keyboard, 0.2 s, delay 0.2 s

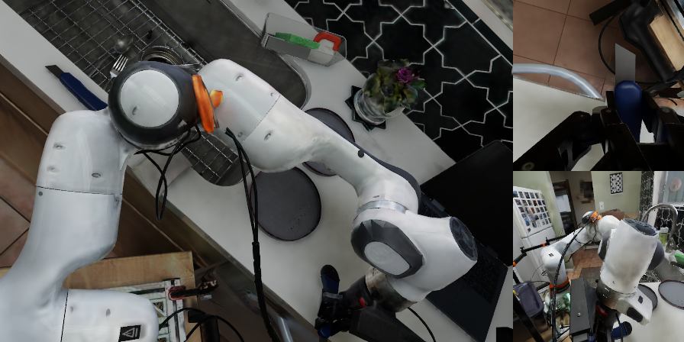R 477 788 9, -15 93 -35, -93 -1 37, 28. Camera 856, 36 87 34, 92 -38 0

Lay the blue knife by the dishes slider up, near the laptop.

> a14 r11 s22 k5 e3 j3 x28
